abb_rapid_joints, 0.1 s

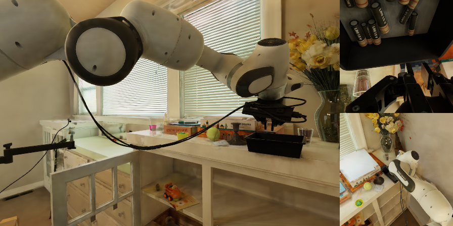R joints -23 61 16 -45 18 137 -37, 909 -185 81, 62 25 -74, -20 97 16, 20. Camera 197 -453 164, 62 78 -3, 78 -62 -2
MoveAbsJ [-23.3,60.6,15.9,-45.0,18.3,137.1,-37.0], vmax, fine, tool0;
g_MoveTo 20.1;

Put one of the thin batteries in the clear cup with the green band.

MoveAbsJ [-23.5,60.4,15.9,-47.4,18.4,138.5,-37.9], vmax, fine, tool0;
g_MoveTo 20.0;
